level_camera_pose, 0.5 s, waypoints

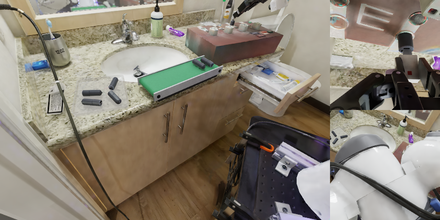R 377 208 917, -43 77 47, -74 0 -67, 23. Camera 354, 3 70 71, 100 -4 0
R594552479457577547426500433023

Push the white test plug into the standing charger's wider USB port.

R594554480456577547426499432001
